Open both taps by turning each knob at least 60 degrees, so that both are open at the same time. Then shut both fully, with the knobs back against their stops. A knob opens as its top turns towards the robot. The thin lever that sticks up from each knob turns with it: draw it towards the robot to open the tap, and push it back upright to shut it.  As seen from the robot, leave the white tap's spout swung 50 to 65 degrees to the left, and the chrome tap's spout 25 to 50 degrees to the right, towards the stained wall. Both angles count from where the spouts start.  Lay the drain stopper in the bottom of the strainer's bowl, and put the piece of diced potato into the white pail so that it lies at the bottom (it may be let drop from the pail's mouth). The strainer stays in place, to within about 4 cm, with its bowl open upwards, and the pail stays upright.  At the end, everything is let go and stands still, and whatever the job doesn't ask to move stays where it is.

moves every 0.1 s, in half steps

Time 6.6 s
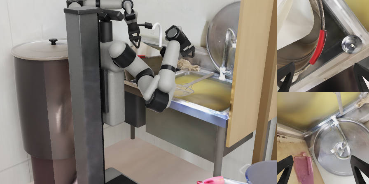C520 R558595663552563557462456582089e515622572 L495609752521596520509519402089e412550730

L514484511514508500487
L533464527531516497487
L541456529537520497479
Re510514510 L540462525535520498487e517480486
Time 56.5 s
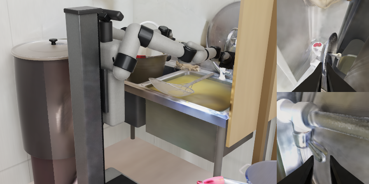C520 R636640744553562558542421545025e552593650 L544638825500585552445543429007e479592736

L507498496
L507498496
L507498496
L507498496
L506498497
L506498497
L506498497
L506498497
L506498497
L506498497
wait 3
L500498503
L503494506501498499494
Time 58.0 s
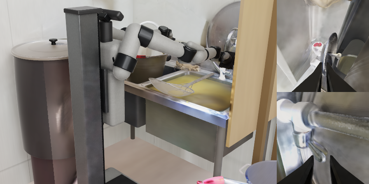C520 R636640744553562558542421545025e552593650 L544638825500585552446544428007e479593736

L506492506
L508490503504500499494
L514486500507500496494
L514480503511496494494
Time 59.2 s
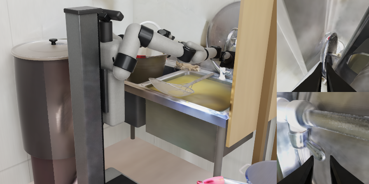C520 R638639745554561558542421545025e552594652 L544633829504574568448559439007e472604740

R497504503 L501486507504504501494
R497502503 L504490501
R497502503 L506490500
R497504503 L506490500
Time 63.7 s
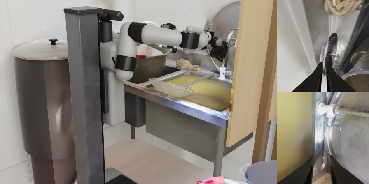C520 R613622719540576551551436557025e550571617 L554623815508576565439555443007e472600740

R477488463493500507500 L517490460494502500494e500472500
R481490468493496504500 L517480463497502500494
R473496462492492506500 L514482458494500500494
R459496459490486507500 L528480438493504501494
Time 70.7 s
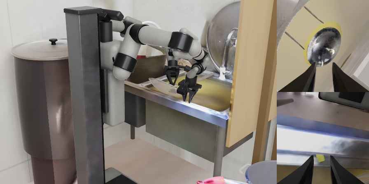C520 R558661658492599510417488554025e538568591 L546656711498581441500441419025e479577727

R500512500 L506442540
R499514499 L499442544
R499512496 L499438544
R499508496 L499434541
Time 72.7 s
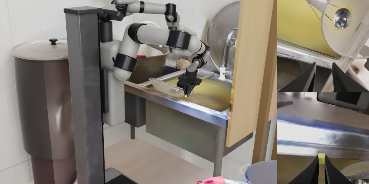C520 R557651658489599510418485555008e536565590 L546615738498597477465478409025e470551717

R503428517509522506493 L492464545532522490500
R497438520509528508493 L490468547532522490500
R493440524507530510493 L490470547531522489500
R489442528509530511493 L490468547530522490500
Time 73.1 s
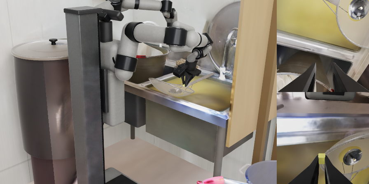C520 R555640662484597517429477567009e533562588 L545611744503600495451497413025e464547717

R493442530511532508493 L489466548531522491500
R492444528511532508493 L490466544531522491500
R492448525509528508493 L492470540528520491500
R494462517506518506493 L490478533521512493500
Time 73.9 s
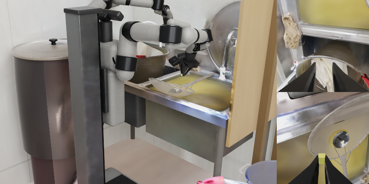C520 R553628669481594529451465580009e528559585 L544602755517596524433529432025e453541717

R500494503 L493488518510506499500
R500494503 L493488521511506497500
R501496501 L493488521514508497500
L493488521514508497500
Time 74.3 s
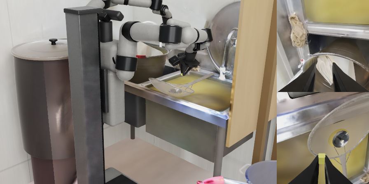C520 R553628669482594530450465580009e527559585 L544600757521593530430536438025e450540717

L493486521511508497500
L493488518510506499500
L490494516507502499500
L493498510
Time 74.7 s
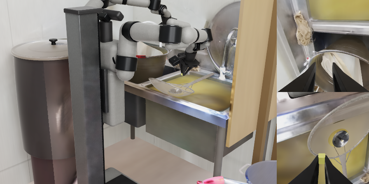C520 R553628669482594530450465580009e527559585 L544598759524591533429539442025e448540717

L494498509
L494498509
L494498509
L496498507
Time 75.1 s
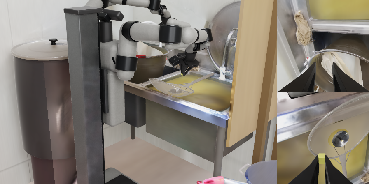C520 R553628669482594530450465580009e527559585 L543598760524591533428540442025e448540717

L499498504
hold
hold
R479496521501510504493
R458494545506520508493
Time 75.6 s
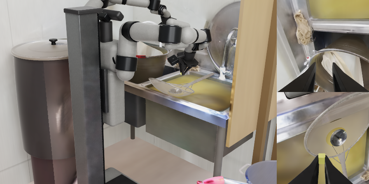C520 R552628671482593532454464581009e527559585 L543598760524591534428540443025e448539717

R448494550507520510493
R455494548506522508493
R455494548506524508493
R451492550507520510493
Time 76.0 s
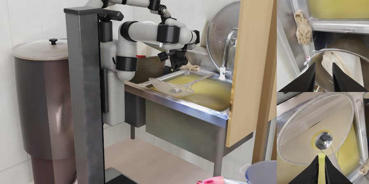C520 R541626683481589541473455585009e525559584 L543598760524591534428540443025e448539717

R451492550507520510493
R451492553507522510493
R447492551507520510493
R448494553507520510493
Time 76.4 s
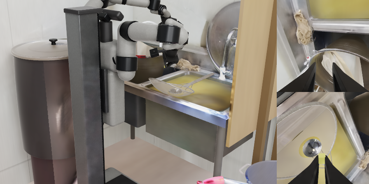C520 R533625693483586548491450586009e526559585 L543598760524591534428540443025e448539717

R447494554507520510493
R445494553507518510493
R442494553509518511493e513488535
R444496554509520511493e514482545
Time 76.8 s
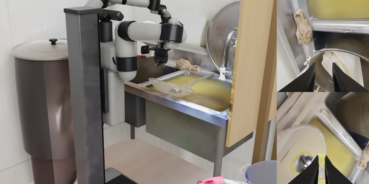C520 R521625704484582555510446583009e530559590 L543598760524591534428540443025e448539717

R451488555510518504493
R449490557508510503493
R435502551503500506493
R437502555504496504493e527484580
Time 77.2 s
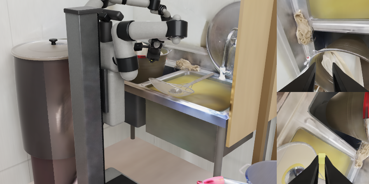C520 R513624715486578561518442579009e535557601 L543598760524591534428540443025e448539717

R455502534504496504493e506478554
R463502534503496500493
R461500545504496501493
R441506554504494504493
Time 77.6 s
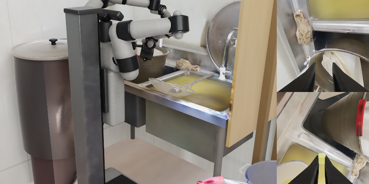C520 R504624722484576563517440578009e538554613 L543598760524591534428540443025e448539717

R458506534e505490561
R461508534503496503493e497488559
R454504544504496501493
R437506553504494501493
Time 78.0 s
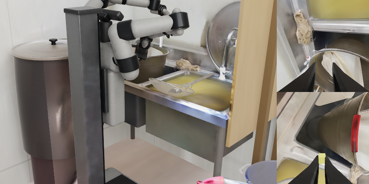C520 R496625731482574564517438577009e539554627 L543598760524591534428540443025e448539717

R455506534501494504493
R459508533501496504493
R455506545504498504493e495508568
R435508554506494506493e492514585
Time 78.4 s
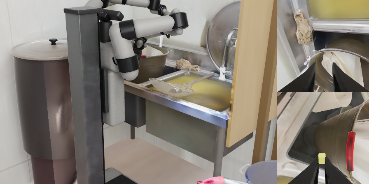C520 R487627738479573566517437576009e540556639 L543598760524591534428540443025e448539717

R453506533501494504493
R458504534503496503493
R454506544503498503493
R437508553503494506493
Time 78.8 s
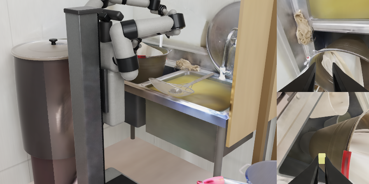C520 R479628746477571567516435575009e538559651 L543598760524591534428540443025e448539717

R451504533503494506493
R461508534503498506493
R455510545504498504493
R439510555504496507493
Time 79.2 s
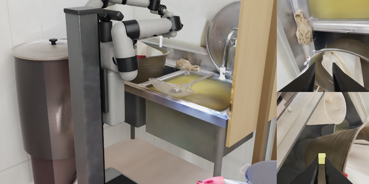C520 R471630755475569568516434573009e535564662 L543598760524591534428540443025e448539717

R452504534503494506493
R461510537
R462518550503498503493
R452520554504498504493e476548552
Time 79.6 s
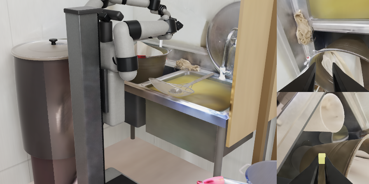C520 R464634763473568568516433573009e530569671 L543598760524591534428540443025e448539717

R451522550504496504493e475550551
R456528555503498506493
R463526548
R459530544501496504493
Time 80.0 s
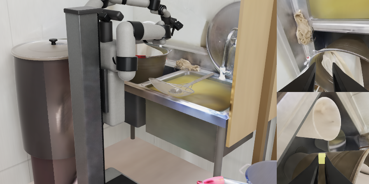C520 R460638773473565571518431570009e526576679 L543598760524591534428540443025e448539717

R458536548
R465534544
R461532543501496504493
R458534548503496506493
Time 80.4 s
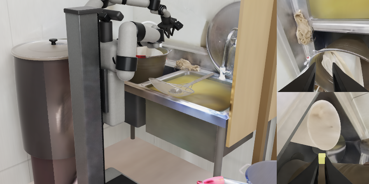C520 R455644783472564572517430569009e518582686 L543598760524591534428540443025e448539717

R461534543
R458532543
R456532547501496504493
R461530543501496504493
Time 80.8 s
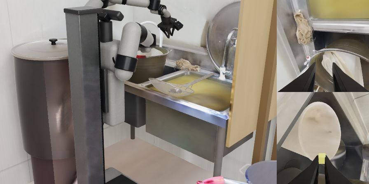C520 R450652795472563573518429568009e507590691 L543598760524591534428540443025e448539717

R463530534501496504493e459544516
R468524530e463540512
R472524523497498506493
R479514513
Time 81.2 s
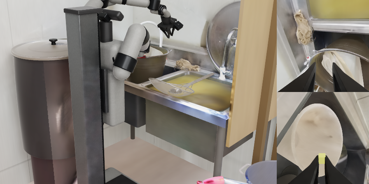C520 R447656801472562573518428567009e501596694 L543598760524591534428540443025e448539717

R479510510
R483510511
R486512511e489526503
R483510509e493526501
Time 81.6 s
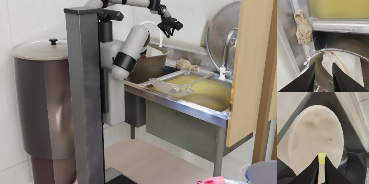C520 R445659804471562573517428567009e497600694 L543598760524591534428540443025e448539717

R486510509
R492510509
R492510509
R493510504
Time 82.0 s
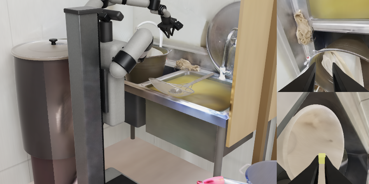C520 R446661806472562573517428568009e497606694 L543598760524591534428540443025e448539717

R493508499
R490500496
R496498499
R497498500
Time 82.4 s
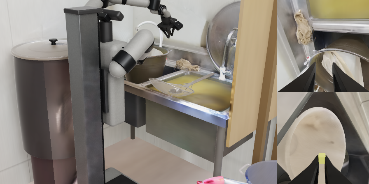C520 R444661806471562573517429568009e497609694 L543598760524591534428540443025e448539717

hold
hold
hold
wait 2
R499500499500500500523
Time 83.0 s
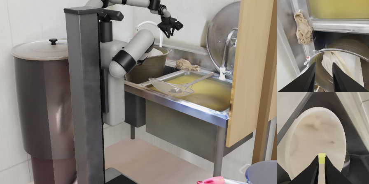C520 R444661806470562572518429568010e497609694 L543598760524591534428540443025e448539717

R499500499500500500523
R497498500500498500519
hold
hold
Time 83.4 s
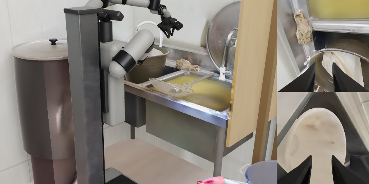C520 R444661806470562572518429569031e497609694 L543598760524591534428540443025e448539717

hold
hold
hold
hold
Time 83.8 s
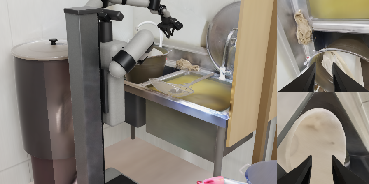C520 R444661806470562572518429569031e498609693 L543598760524591534428540443025e448539717

R503480477
R505460455
R514456443
R525464443
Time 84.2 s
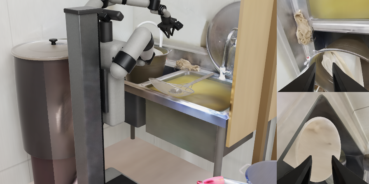C520 R442652797468561572518429568031e507608691 L543598760524591534428540443025e448539717

R528466443
R522458446
R517476469
R513498490e511506494
